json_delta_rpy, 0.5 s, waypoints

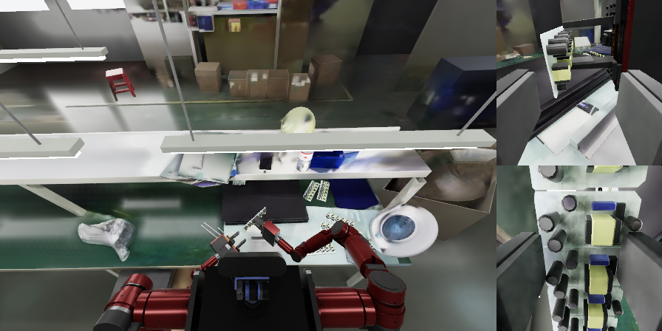R 453 -29 175, 71 71 0, 0 0 -100, 41. L 361 64 170, 68 -74 -5, -74 -67 -8, 44. Camera -117 -2 1258, 68 1 -73, 0 -100 -2

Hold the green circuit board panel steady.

{"right": {"position": {"x": 0.0, "y": 0.1, "z": 0.1}, "grip": 0.00}, "left": {"position": {"x": -5.0, "y": -10.1, "z": 7.5}, "rotation": {"roll": -6.0, "pitch": 3.0, "yaw": 1.6}, "grip": 0.58}}
